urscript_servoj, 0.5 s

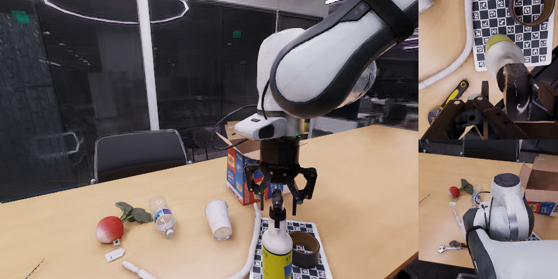R joints 13 -20 10 -153 5 130 -116, 351 148 224, -5 -3 -100, -71 -70 6, 62. Camera 56 434 501, 88 -38 -29, -40 -92 -2
servoj([0.2281, -0.3466, 0.1786, -2.6672, 0.0816, 2.2673, -2.0285])
rq_move(75)

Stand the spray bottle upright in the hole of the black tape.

servoj([0.2228, -0.3184, 0.1846, -2.6571, 0.0559, 2.2782, -2.0176])
rq_move(191)
